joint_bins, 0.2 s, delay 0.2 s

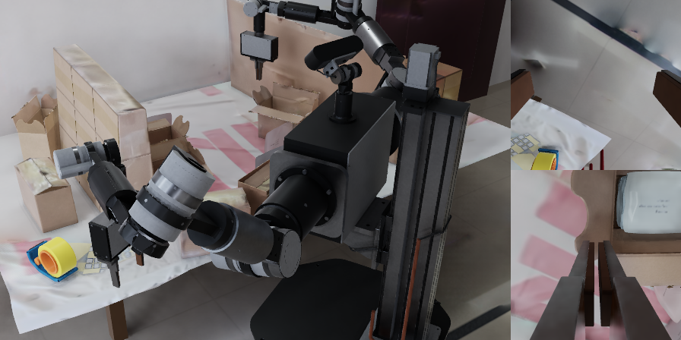R joints 23 52 -22 -52 -72 -95 -74, 676 -678 242, 0 0 -100, -100 7 0, 2. L joints 103 -43 61 111 -133 -85 -35, 334 542 294, 0 0 -100, 0 100 0, 74. Torso joints 237. Base. Head -22 47. Camera -436 1370 1191, 42 -76 -51, -88 -48 0

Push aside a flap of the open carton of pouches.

116 128 128 127 127 140 129 6 128 128 128 128 128 128 128 255 128 128 128 129 128 128
